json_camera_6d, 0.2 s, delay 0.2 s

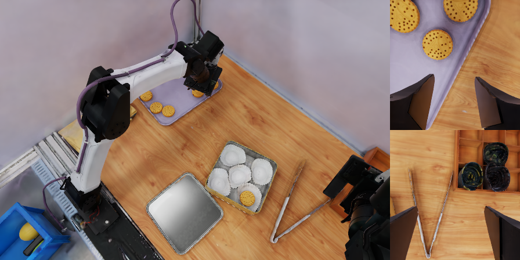R 360 137 479, 63 -24 74, 73 51 -45, 86. L 25 -148 828, 22 1 98, 89 41 -20, 54. Camera 764, 0 -43 -90
{"right": {"position": [0.360, 0.137, 0.479], "rotation": [0.274, -0.825, -0.495, 0.731, 0.513, -0.450], "gripper": 0.086}, "left": {"position": [0.025, -0.148, 0.828], "rotation": [0.399, -0.913, -0.084, 0.890, 0.408, -0.205], "gripper": 0.054}}

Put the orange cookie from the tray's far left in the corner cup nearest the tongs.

{"right": {"position": [0.360, 0.137, 0.479], "rotation": [0.274, -0.825, -0.495, 0.731, 0.513, -0.450], "gripper": 0.086}, "left": {"position": [-0.006, -0.233, 0.876], "rotation": [0.210, -0.966, -0.153, 0.970, 0.226, -0.094], "gripper": 0.053}}
